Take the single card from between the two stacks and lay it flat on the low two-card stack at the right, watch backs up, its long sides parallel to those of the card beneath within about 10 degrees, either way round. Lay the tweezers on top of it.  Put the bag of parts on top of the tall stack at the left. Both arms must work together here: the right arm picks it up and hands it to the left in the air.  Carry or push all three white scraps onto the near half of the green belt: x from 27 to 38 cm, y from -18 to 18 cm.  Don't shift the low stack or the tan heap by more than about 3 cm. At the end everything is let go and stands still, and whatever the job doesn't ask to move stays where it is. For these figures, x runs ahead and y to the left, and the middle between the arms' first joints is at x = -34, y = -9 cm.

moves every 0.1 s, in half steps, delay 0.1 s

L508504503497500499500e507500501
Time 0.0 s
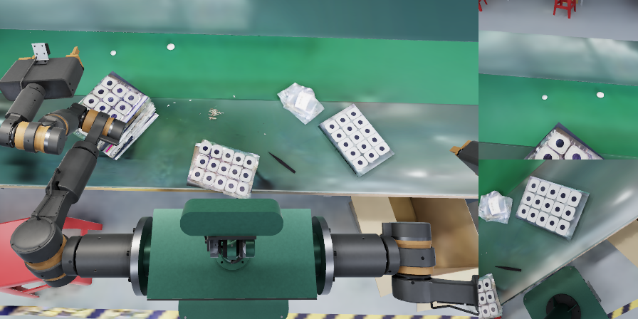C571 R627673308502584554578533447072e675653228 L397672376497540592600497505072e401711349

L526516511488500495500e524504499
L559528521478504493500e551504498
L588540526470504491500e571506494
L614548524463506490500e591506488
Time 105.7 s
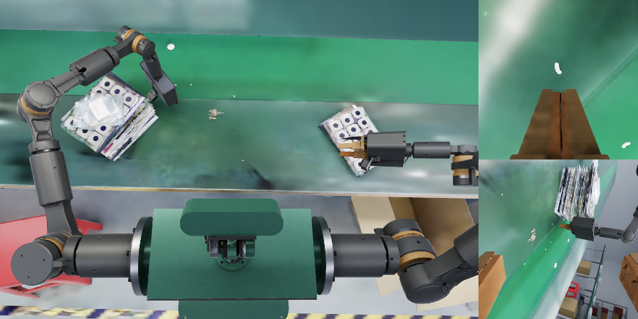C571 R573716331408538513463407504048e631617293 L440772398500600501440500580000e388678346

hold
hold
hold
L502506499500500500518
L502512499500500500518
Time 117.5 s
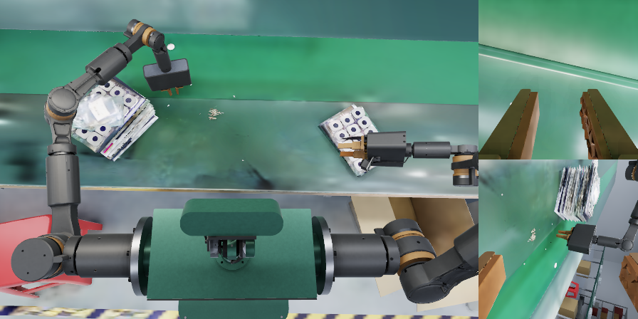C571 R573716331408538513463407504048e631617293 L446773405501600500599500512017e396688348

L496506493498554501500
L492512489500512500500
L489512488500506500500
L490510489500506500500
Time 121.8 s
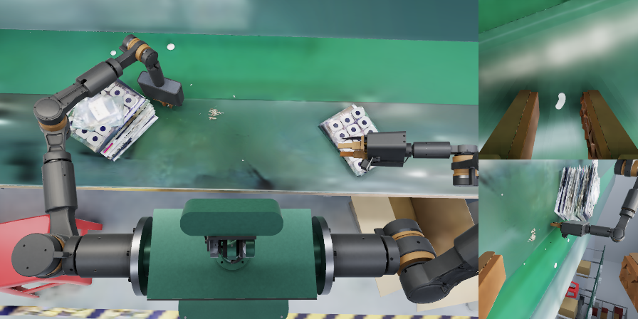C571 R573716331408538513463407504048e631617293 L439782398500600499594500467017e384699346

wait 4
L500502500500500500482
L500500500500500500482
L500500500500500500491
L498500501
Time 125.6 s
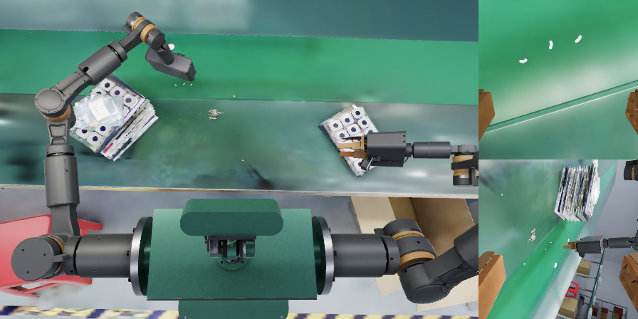C571 R573716331408538513463407504048e631617293 L453757413506597522594501466061e390687347

L499438485502500499506
L499484498
hold
hold
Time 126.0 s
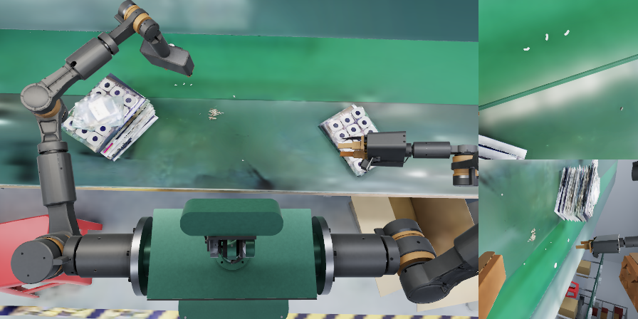C571 R573716331408538513463407504048e631617293 L453746410508597522594500466071e388680346

hold
R500504504499500498500e496500502
R501512511501500493500e490500507
R500524522504498487500e484498513
R500538534506498481500e480500522
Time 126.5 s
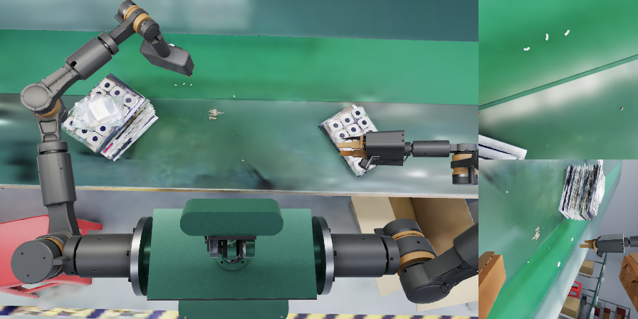C571 R573718332410541514459409504048e630617294 L453746410508597522594500466071e388680346

R500548543509498475500e473502526
R500554552512496471500e467502531
R498558562513496468500e460506537
R496562570514496466500e455508539
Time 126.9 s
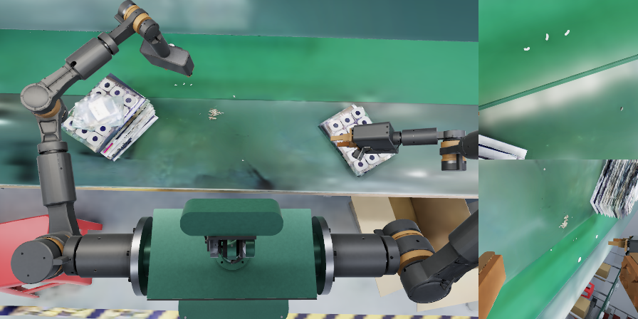C571 R574729343420557516441419496048e623618300 L453746410508597522594500466071e388680346

R489564578515496463500e451510544
R484562581515496463500e447514546
R474562584515494463500e442518548
R464560582515494465500e442522548
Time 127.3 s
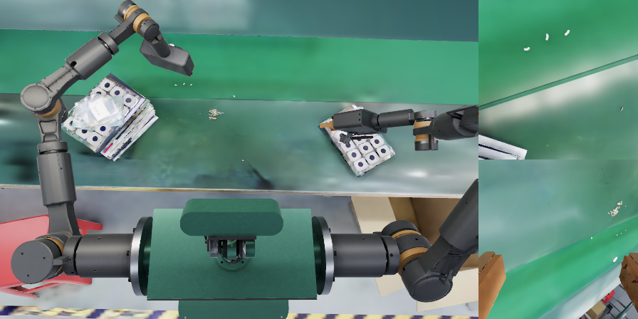C571 R572743361439576523421440487048e612620309 L453746410508597522594500466071e388680346

R455556578515496468500e442526548
R444556570511496469500e436530547
R433552558510496472500e437534544
R425552546508498473500e438536541
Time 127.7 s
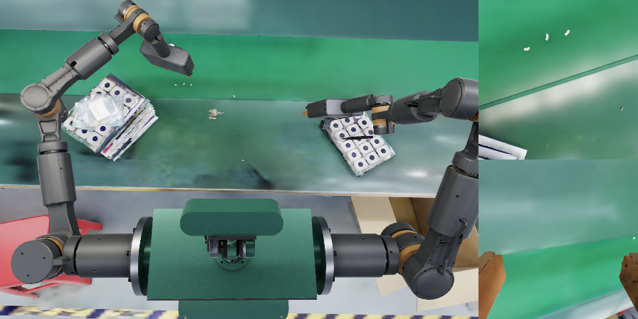C571 R563755378459586530409464480048e599626319 L453746410508597522594500466071e388680346

R416552528503498476500e437540540
R413548510501500479500e442540535
R410546493497502481500e444542531
R407546474492502484500e448544530
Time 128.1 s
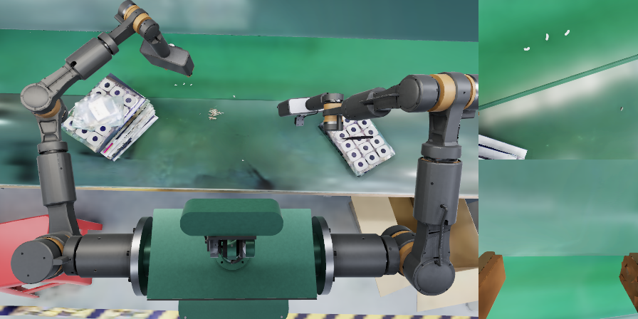C571 R546765384476591533404482480048e586634327 L453746410508597522594500466071e388680346

R411542459490500485500e447542523
R416538443485500485500e449542520
R419532432483500489500e455540517
R427526425481500490500e460538514
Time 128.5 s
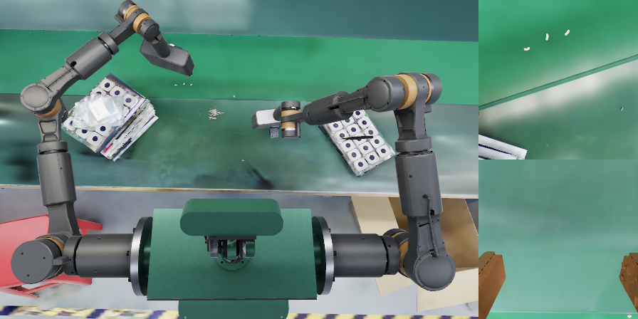C571 R528774374488596525402493482048e576643332 L453746410508597522594500466071e388680346

R436522421481500490500e463536511
R445518421481500490500e466532509
R451512424482498491500e471530506
R460506433484498495500e478524505
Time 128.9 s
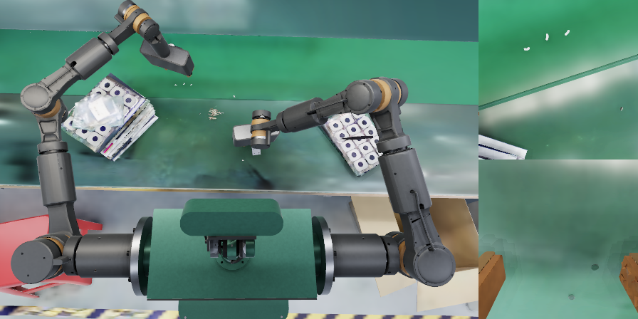C571 R515778358497599510401499483048e568650334 L453746410508597522594500466071e388680346

R470502443487498496500e483518502
R478502457489498497500e485514501
R487502475495498498500e491508500
R495500491e496504502
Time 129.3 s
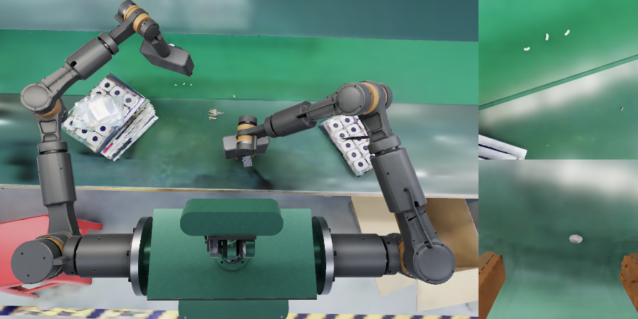C571 R510779347500600501402500482048e564654335 L453746410508597522594500466071e388680346

hold
hold
hold
hold
R499502498500500500470
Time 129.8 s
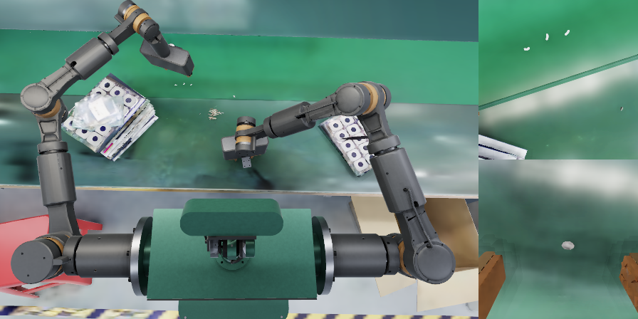C571 R509779347500600501402500482048e564654335 L453746410508597522594500466071e388680346

R498504496500500500470
R499504498500500500479
R499504498500500500490
R498504496
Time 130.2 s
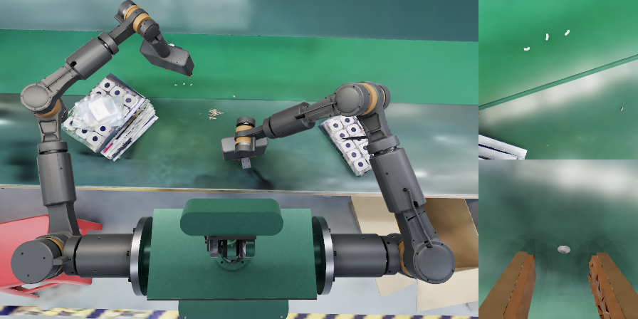C571 R509779346500600501402500482021e564654335 L453746410508597522594500466071e388680346

R498504496
R499504498
R501504497
R502504499
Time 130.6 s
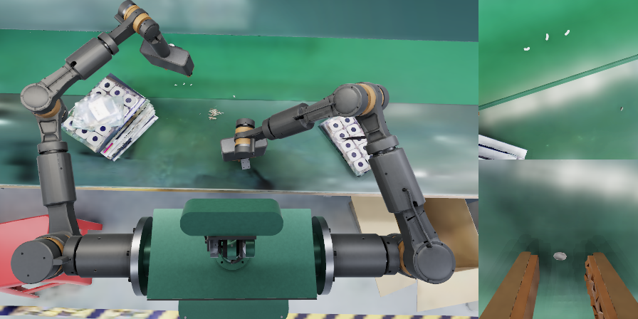C571 R509780346500600501402500482019e563655335 L453746410508597522594500466071e388680346

R500504500
R500506500
R500506500
R500504500
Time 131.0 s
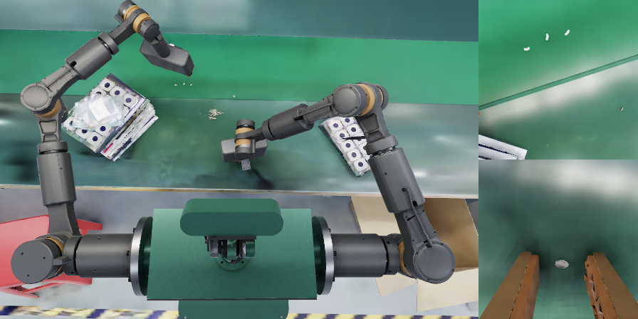C571 R509781345500600501402500482019e563655335 L453746410508597522594500466071e388680346

R500504500
R500506500
R500506500
R500500500
hold
hold
R500498500
R502496499
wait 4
R500500500500500500482
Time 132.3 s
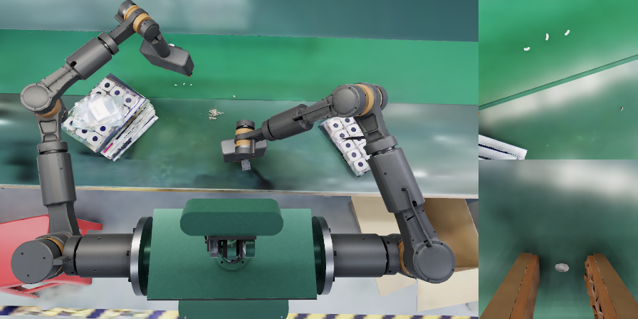C571 R509782345500600501402500482019e563656335 L453746410508597522594500466071e388680346

R500500500500500500482
R498500501500500500490
R496500500
hold
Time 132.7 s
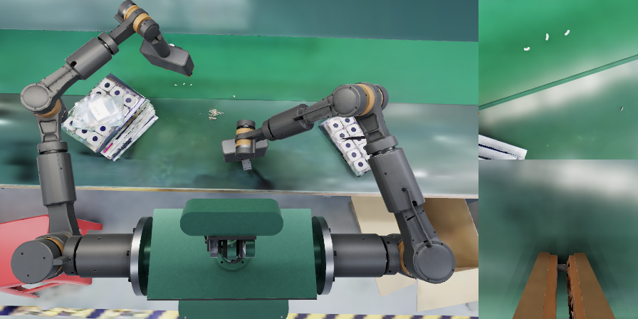C571 R510782345501600501402501482004e563655335 L453746410508597522594500466071e388680346

hold
R498468501
R500438500
R498460501
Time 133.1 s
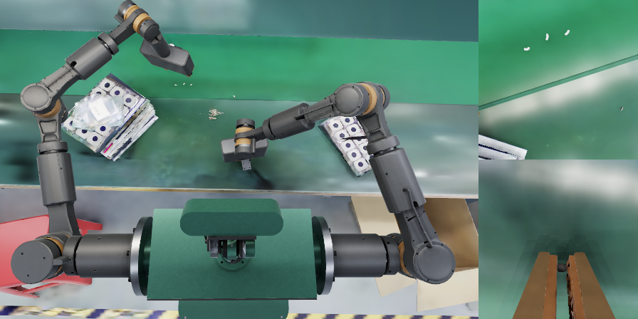C571 R509777345501600501402501482004e564654334 L453746410508597522594500466071e388680346

R499490503
hold
hold
R518504534e521510514
R563520607499500503497e567536546
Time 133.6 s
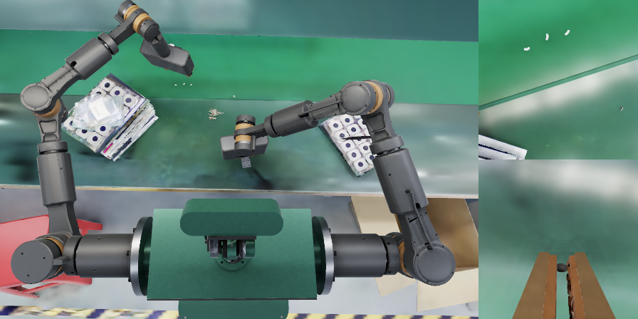C571 R509774346500600501402500481004e567652335 L453746410508597522594500466071e388680346

R610540650e600558563
R608540615499504498497e583550547
R551520546e534524518
R508504507
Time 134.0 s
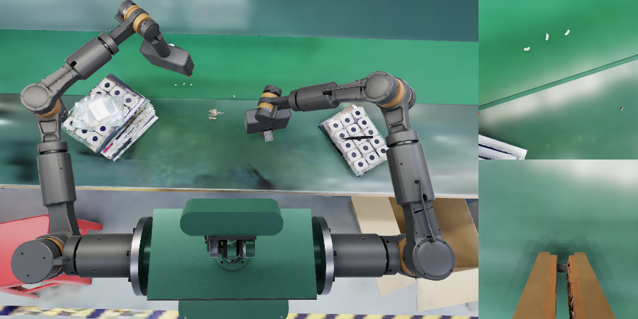C571 R528780370501600501402501482004e582660343 L453746410508597522594500466071e388680346

hold
hold
hold
R500502500500500500515
R498500501500500500515
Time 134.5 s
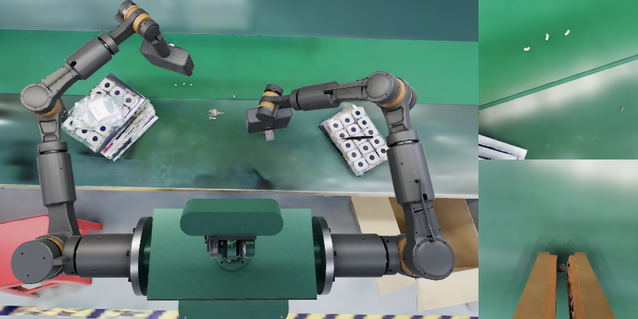C571 R529780371501600501402501482006e582660344 L453746410508597522594500466071e388680346

R500500500500500500509
hold
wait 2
R500472500
R500444500
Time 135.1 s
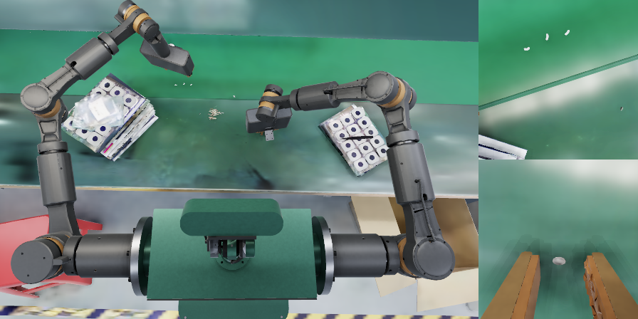C571 R528780370500600500402501482018e583660344 L453746410508597522594500466071e388680346

R496462502
R499490503
hold
hold
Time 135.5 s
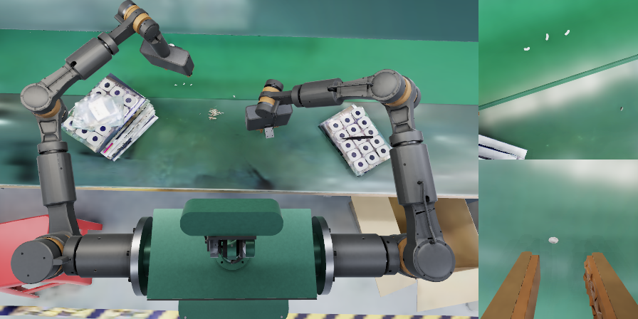C571 R528774370500600500402500482018e582657342 L453746410508597522594500466071e388680346

R466512486e470510498
R403532456e414528491
R392536444e407532486
R447518467e453516493
R489504492
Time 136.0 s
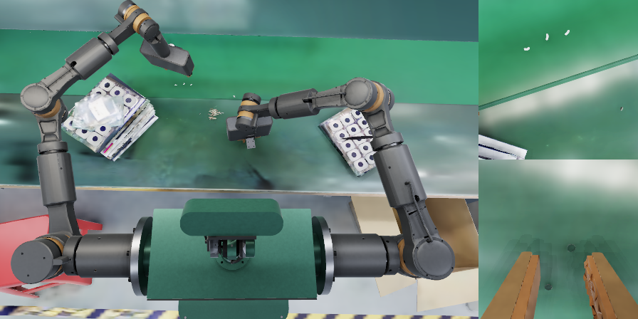C571 R512779362500600500402500482018e571661341 L453746410508597522594500466071e388680346

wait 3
R500502500
R500504500
R500504500
R500504500
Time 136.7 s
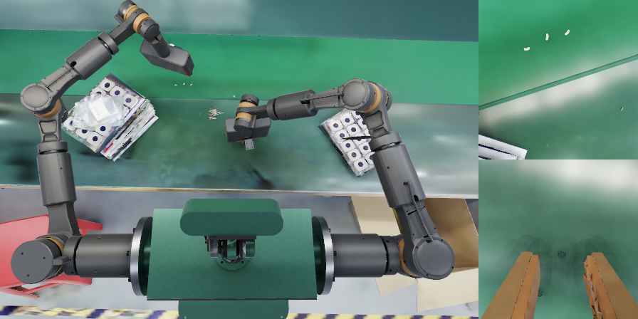C571 R512779362500600500402500482018e569661340 L453746410508597522594500466071e388680346

R503506501
R503504501
R500502500
R500504500
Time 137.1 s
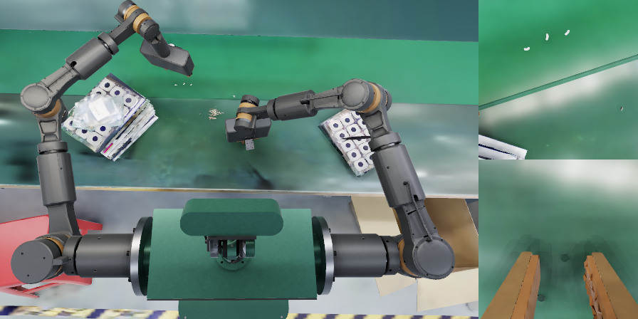C571 R512780362500600500402500482018e569662341 L453746410508597522594500466071e388680346

R500506500
R500506500
R500504500
R500504500
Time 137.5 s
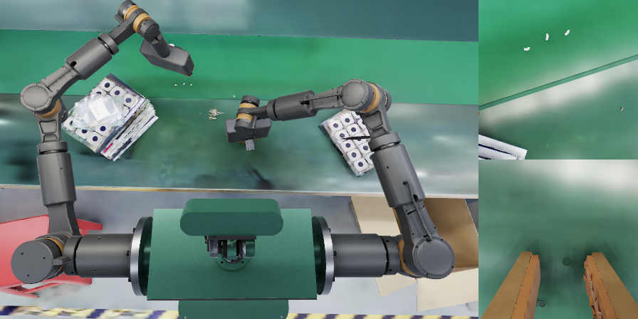C571 R512781362500600500402500482018e569662341 L453746410508597522594500466071e388680346

R500506500
R500506500
R500504500
R500500500
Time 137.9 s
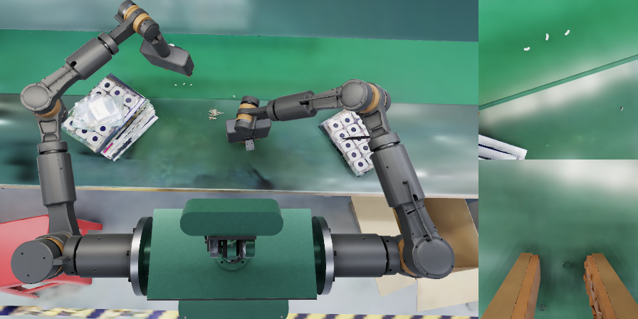C571 R512782362500600500402500482018e569663341 L453746410508597522594500466071e388680346

hold
R500500500
R501498497
R501498497
R500496500
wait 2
R500500500
R500500500500500500482
R501500502500500500482
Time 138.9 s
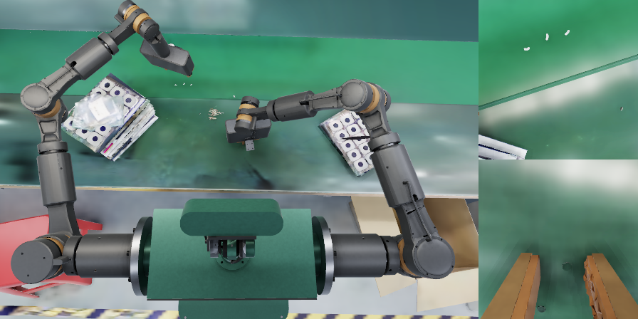C571 R512782362500600500402500482014e569663341 L453746410508597522594500466071e388680346

R500500500500500500491
hold
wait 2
R500470500
R500440500
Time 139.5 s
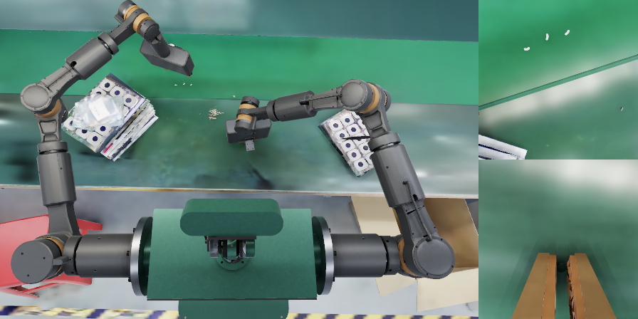C571 R512781362500600500402501482004e569662341 L453746410508597522594500466071e388680346

R499460503
R499490503
hold
hold
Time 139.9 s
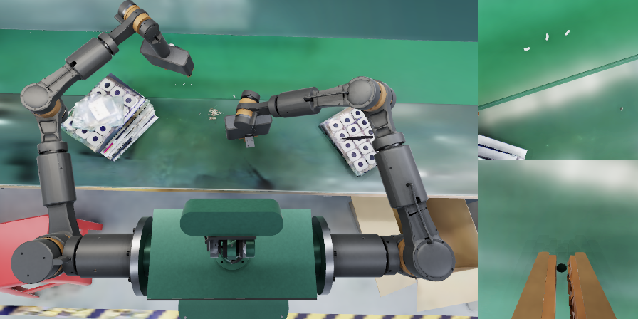C571 R512774362500600500402500482004e572659340 L453746410508597522594500466071e388680346

R518512522e515512510
R555538562e539534527
R565546563e542540528
R534526530e521520514
R507506505
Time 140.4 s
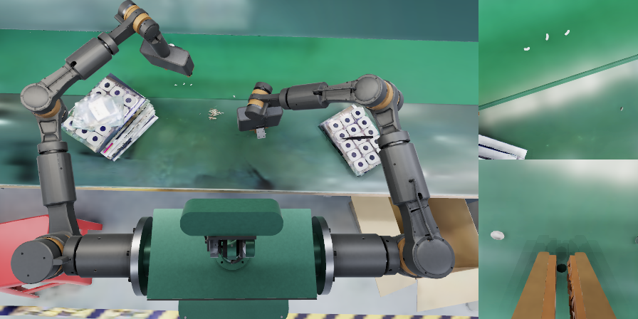C571 R522780373501600501402501482004e577663344 L453746410508597522594500466071e388680346

hold
hold
hold
R499502498500500500515
R500500500500500500515
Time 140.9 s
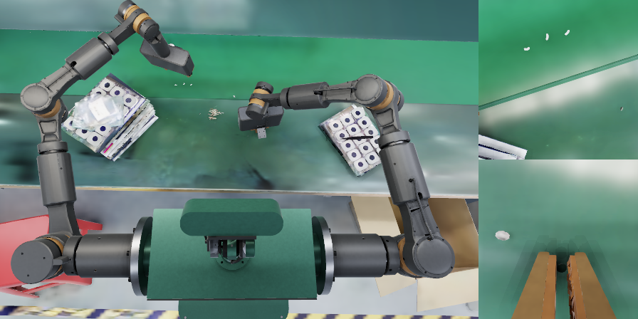C571 R522780373500600501402501482007e578664344 L453746410508597522594500466071e388680346

R500500500500500500509
hold
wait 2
R500472500
R500444500
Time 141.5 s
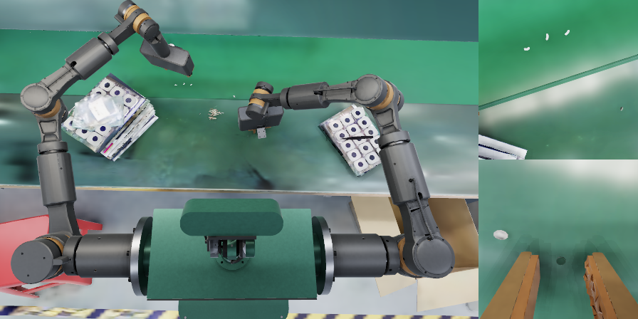C571 R522780372500600500402501482019e578663344 L453746410508597522594500466071e388680346

R496462502
R499490503
hold
hold
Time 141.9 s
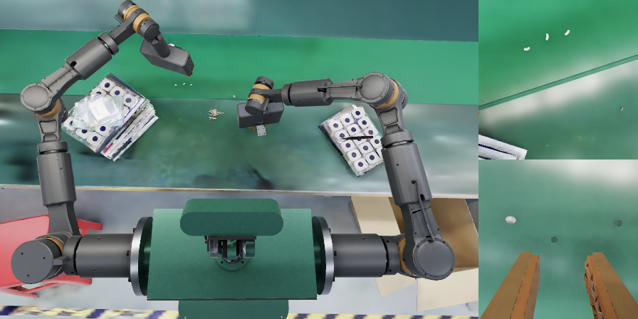C571 R521774372500600500402500482019e578660343 L453746410508597522594500466071e388680346

R483512493e484510499
R453534479e456526498
R447536476e451530496
R472520485e474516498
R494504497
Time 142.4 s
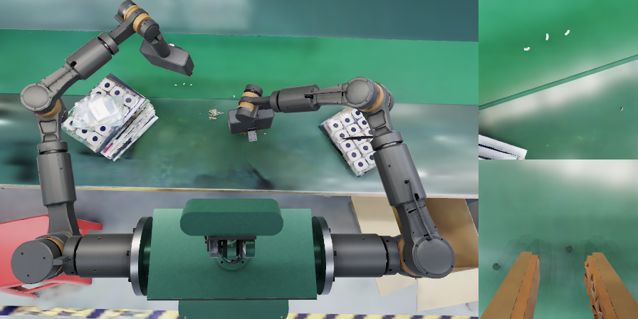C571 R514779369500600500402500482019e572663342 L453746410508597522594500466071e388680346

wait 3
R500502500
R500504500
R502506499
R502504499
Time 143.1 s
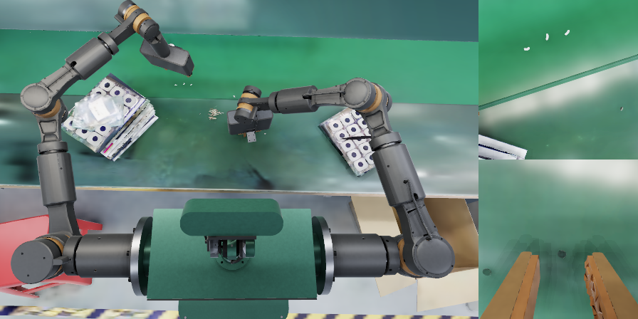C571 R513779369500600500402500482019e571664342 L453746410508597522594500466071e388680346

R500504500
hold
R500504500
R500504500
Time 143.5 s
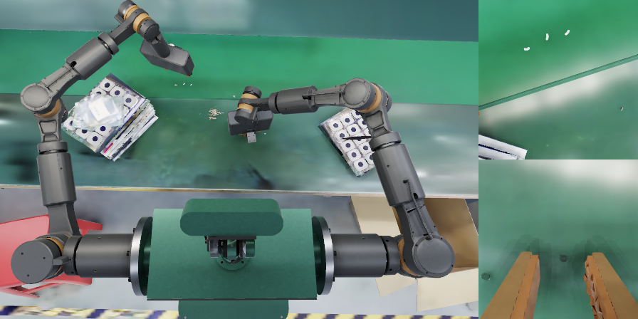C571 R514780369500600500402500482019e571664342 L453746410508597522594500466071e388680346

R500504500
R500506500
R500506500
R500504500
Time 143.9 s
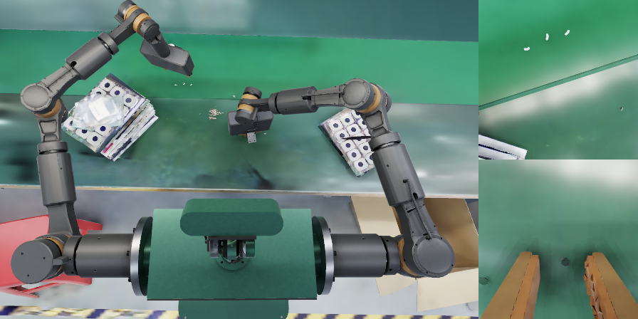C571 R514781369500600500402500482019e571665343 L453746410508597522594500466071e388680346

R499504498
R500506500
R500506500
R500500500
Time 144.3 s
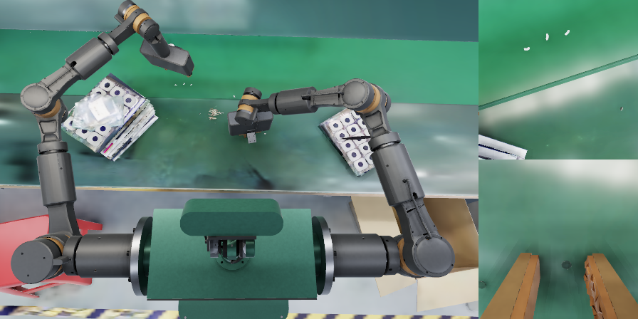C571 R514782369500600500402500482019e571665343 L453746410508597522594500466071e388680346

hold
hold
R499498498
R499496498
R502496499
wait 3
R498500501500500500482
R500500500500500500482
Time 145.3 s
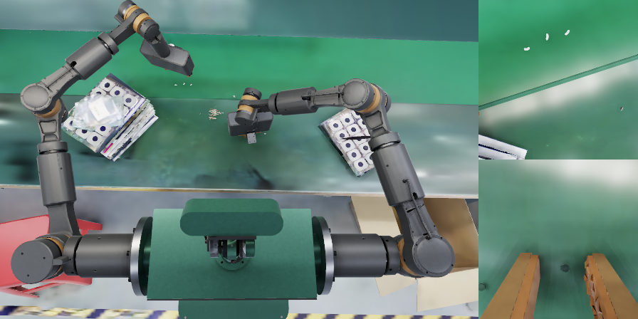C571 R514782368500600500402500482014e571665343 L453746410508597522594500466071e388680346

R500500500500500500490
hold
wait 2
R500470500
R500440500
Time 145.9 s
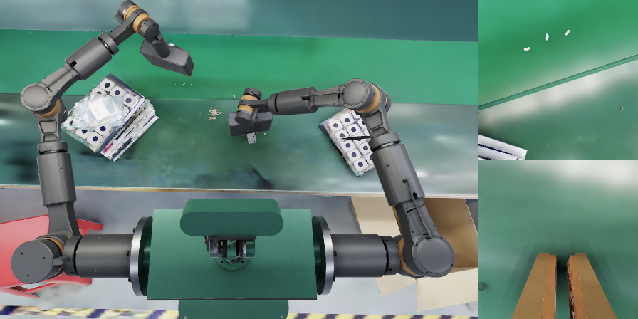C571 R514781368500600500402500482004e571665342 L453746410508597522594500466071e388680346

R499460503
R498490501
hold
hold
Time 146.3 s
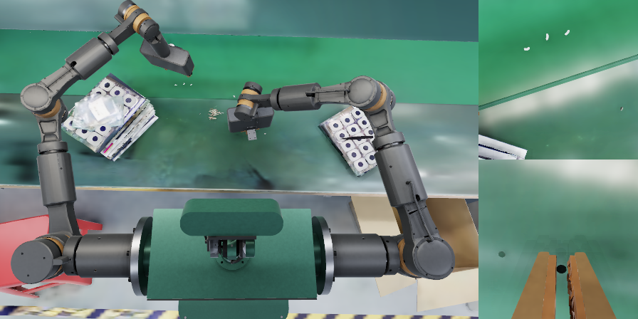C571 R514774368500600500402500482004e574661342 L453746410508597522594500466071e388680346

hold
R526512527e519512510
R575538574e552536529
R588546578e559542530
R547526534e530522514
R509506504
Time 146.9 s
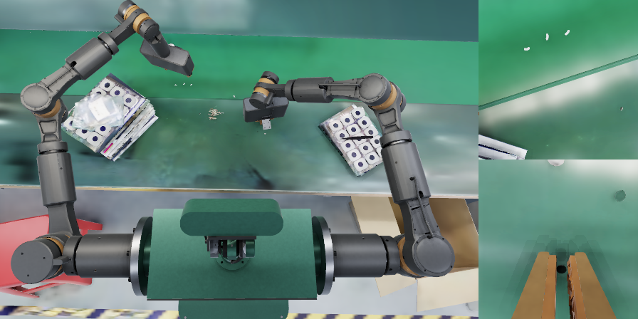C571 R527780381501600501402501482004e581666346 L453746410508597522594500466071e388680346

hold
hold
hold
R500500500500500500515
R500500500500500500515
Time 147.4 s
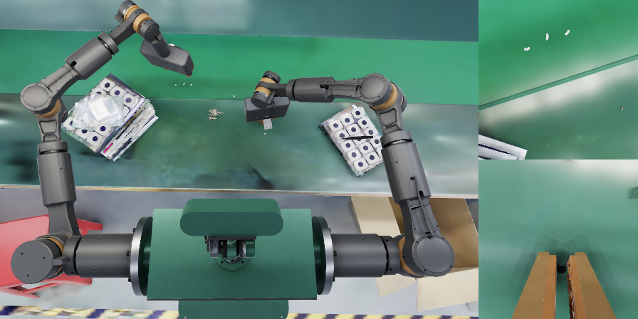C571 R527780381501600501402501483007e582666346 L453746410508597522594500466071e388680346

R500500500500500500509
hold
hold
hold
R500456487500500500520
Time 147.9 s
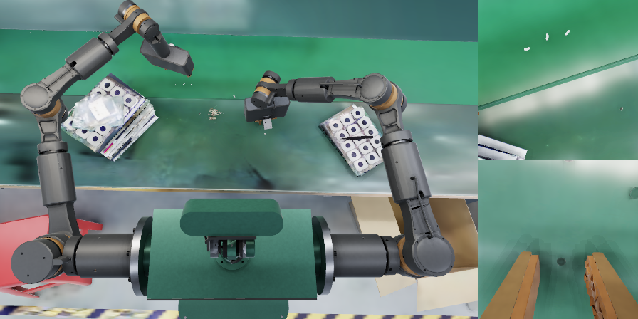C571 R527780381501600501402501483019e582665345 L453746410508597522594500466071e388680346

R500408470500500500520
R499390471501500502531
R500392473503500501521
R499394471502500499525
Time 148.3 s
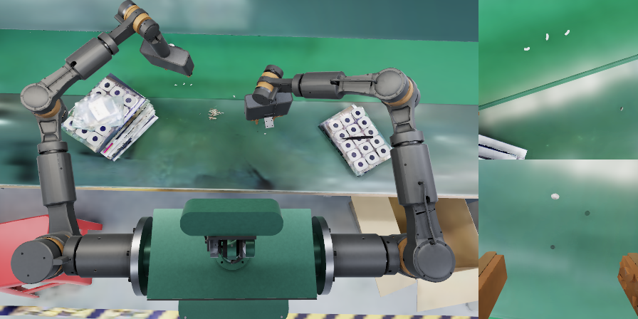C571 R527763375500600500402500482053e585654341 L453746410508597522594500466071e388680346

R501394472500500500514
R500438487501500502506
R497484499
hold
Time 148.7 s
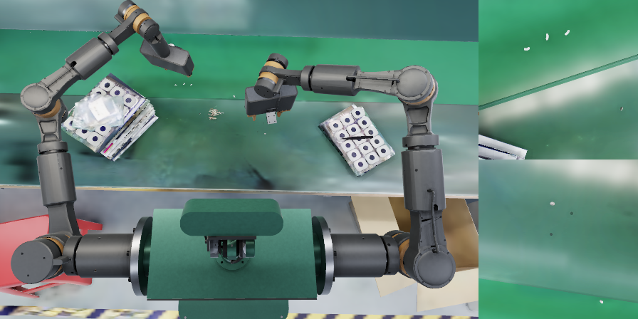C571 R527746370500600500402500482072e588643336 L453746410508597522594500466071e388680346

hold
hold
hold
hold
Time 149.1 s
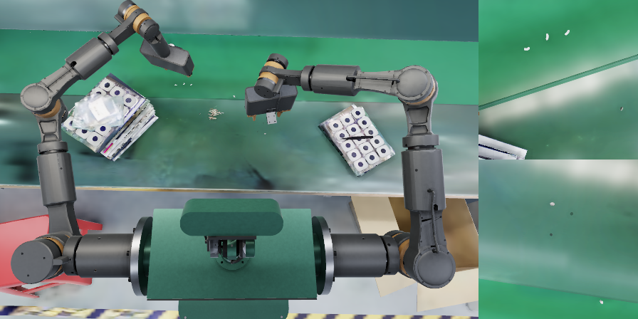C571 R527746370500600500402500482072e588643336 L453746410508597522594500466071e388680346

hold
hold
hold
hold
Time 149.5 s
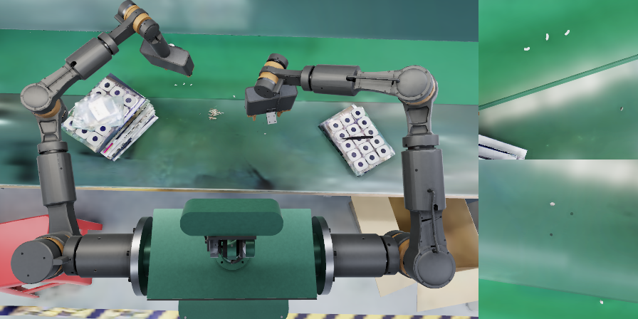C571 R527746370500600500402500482072e588643336 L453746410508597522594500466071e388680346

hold
hold
hold
hold
